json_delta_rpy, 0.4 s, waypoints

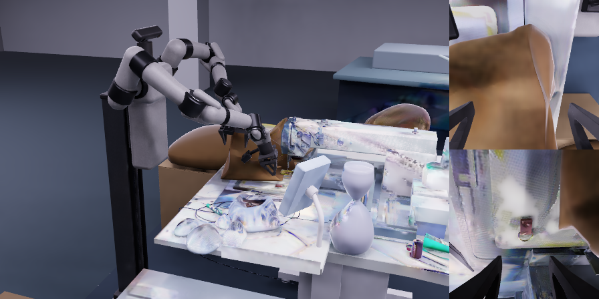R 480 128 84, 31 16 -94, -17 98 11, 44. L 296 180 162, -2 -1 -100, -100 -1 2, 89. Camera 907 -1658 843, -32 88 -34, 94 34 0

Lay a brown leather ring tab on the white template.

{"right": {"position": {"x": -4.0, "y": -11.6, "z": 16.6}, "rotation": {"roll": -0.7, "pitch": -0.2, "yaw": -0.4}, "grip": 0.50}}
